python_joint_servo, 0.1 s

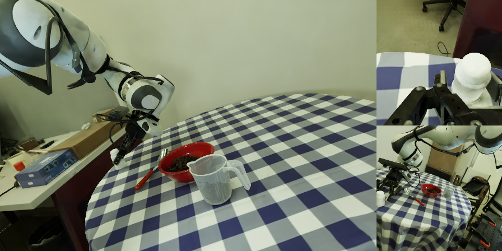R joints 10 69 4 -62 43 101 50, 605 325 35, -46 65 -60, 83 56 -3, 53. Camera 119 -386 329, 77 56 -31, 47 -82 -32
arm.servo_j([0.172, 1.208, 0.077, -1.075, 0.748, 1.767, 0.873])
arm.gripper.move(0.053)

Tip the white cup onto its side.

arm.servo_j([0.164, 1.194, 0.089, -1.103, 0.777, 1.791, 0.844])
arm.gripper.move(0.013)
